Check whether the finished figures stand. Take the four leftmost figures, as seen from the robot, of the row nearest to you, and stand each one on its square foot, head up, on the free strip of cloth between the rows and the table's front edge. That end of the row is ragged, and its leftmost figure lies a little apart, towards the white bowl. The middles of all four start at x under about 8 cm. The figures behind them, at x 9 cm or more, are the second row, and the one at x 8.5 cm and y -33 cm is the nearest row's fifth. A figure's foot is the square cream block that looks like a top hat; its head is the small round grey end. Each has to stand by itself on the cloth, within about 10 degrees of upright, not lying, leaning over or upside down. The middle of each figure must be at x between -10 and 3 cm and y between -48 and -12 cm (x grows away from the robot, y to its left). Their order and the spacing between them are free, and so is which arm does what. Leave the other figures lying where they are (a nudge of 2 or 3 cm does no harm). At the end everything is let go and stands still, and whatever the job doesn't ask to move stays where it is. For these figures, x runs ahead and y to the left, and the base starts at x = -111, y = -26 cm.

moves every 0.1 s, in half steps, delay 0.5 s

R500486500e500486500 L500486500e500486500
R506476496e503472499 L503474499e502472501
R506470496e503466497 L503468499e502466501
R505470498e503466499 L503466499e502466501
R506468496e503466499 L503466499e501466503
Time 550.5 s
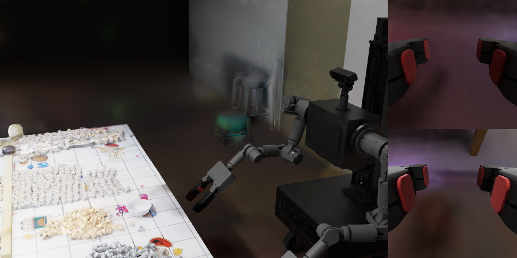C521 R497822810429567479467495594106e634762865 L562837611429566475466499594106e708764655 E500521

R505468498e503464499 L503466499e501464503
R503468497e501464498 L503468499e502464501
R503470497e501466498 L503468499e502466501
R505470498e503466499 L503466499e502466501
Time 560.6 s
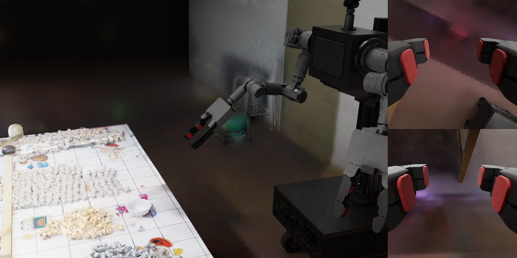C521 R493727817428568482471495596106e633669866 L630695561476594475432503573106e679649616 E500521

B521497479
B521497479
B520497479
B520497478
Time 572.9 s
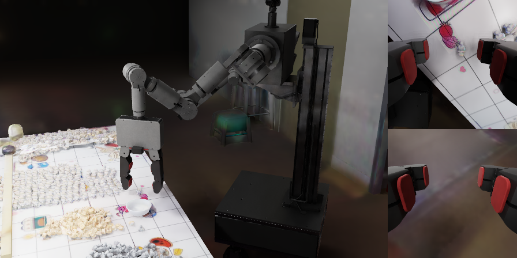C521 R482727936432568529535495593106e623669891 L448707642500600500404500529106e493637674 E552537

L498510499
hold
hold
hold
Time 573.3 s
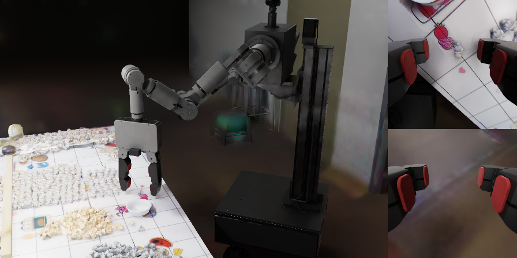C521 R482727936432568529535495593106e623669891 L446710642500600500407500537106e493637674 E552537

L499502502500502500500
L500506500
L500508500
L500508500
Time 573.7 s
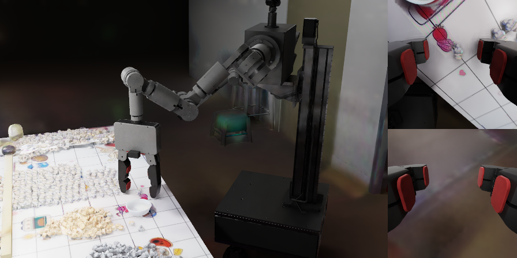C521 R482727936432568529535495593106e623669891 L446711641500600499407500537106e493638674 E552537

L500500500
L500500500
L502502501
L500496500
L500496500
hold
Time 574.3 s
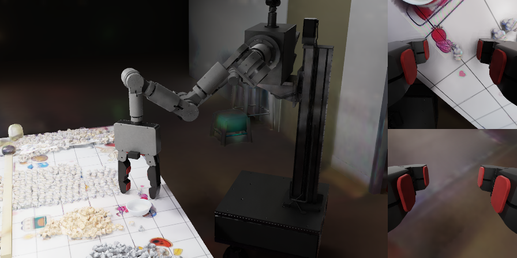C521 R482727936432568529535495593106e623669891 L445712641499600499408500538106e494638674 E552537

L497498501
L493496503
L492500505500498500479
L491502504500496500479
L492504502500496500483
L495506501500498500488
L497506501500500500489
L500506500500500500478
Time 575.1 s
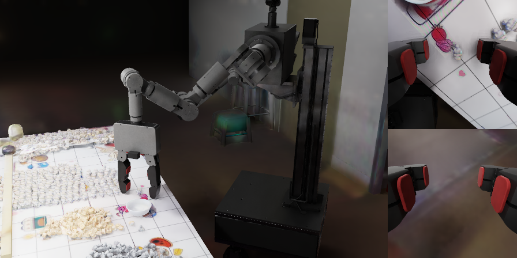C521 R482727936432568529535495593106e623669891 L445712642500600500407500537083e493637674 E552537

L500506500500500500482
L500506500500500500490
L500506500500500500487
L500508500500500500479
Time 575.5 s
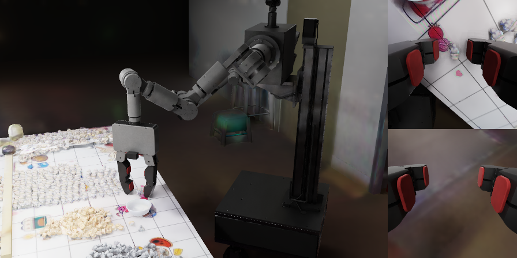C521 R482727936432568529535495593106e623669891 L444713642500600500406500535045e493637674 E552537

L500506500
hold
L499490502
L499480502
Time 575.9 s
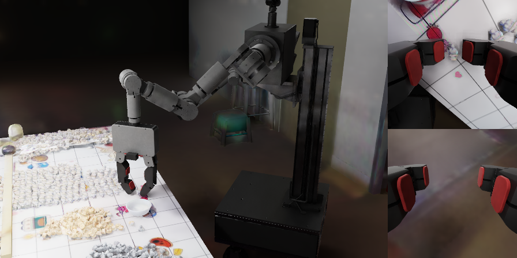C521 R482727936432568529535495593106e623669891 L443714642500600500406500535008e493637674 E552537

L500470500
L500464500e483478506
L500478500e489484507
L498494499
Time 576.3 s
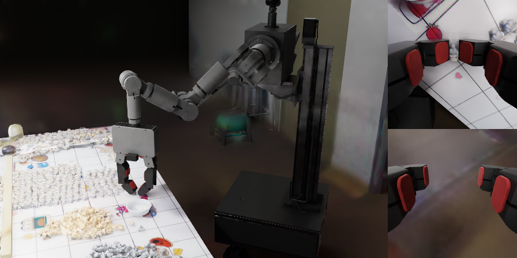C521 R482727936432568529535495593106e623669891 L444714642500600500406500535003e493637675 E552537

hold
hold
L500498500496502500498
L501498498492504502498
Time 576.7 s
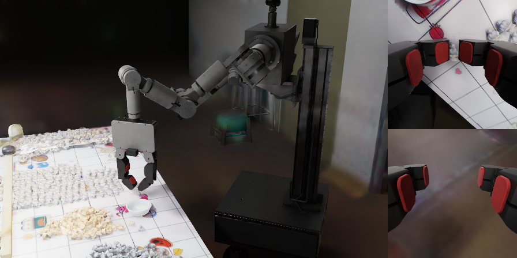C521 R482727936432568529535495593106e623669891 L443708642499600499406499535003e491635675 E552537

L502496501483508506498
L502494501474510508498
L505494503466512510498
L505492503461514514498
L509494505456518518498
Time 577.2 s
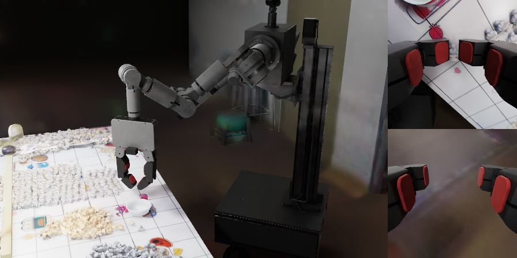C521 R482727936432568529535495593106e623669891 L443708643499600497407500536003e492637678 E552537

L510492503453520521498e610584566
L512494507453520523498e638582557
L516492508451520527498
L519494507452520530498
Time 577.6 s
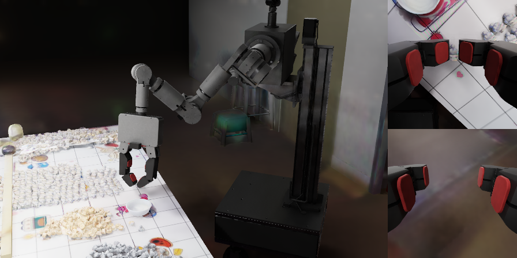C521 R481727936432568529535495594106e622669891 L444706642489596474410502544003e503649687 E552537

L521496508451520531498
L522496506455522533498
L521500508457522533498e639492399
L518502509460520532498e588482403
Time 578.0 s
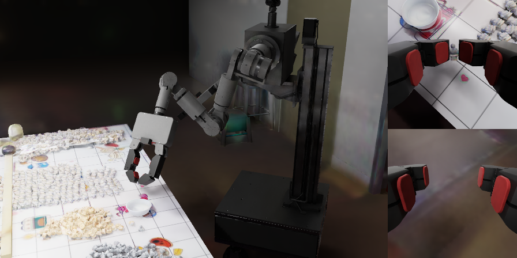C521 R482727936432568529535495593106e623669891 L444704644466577445418504557003e530664694 E552537

L516502507463520531498
L509506508471518529498
L508510507475516527498
L504510505480512521498
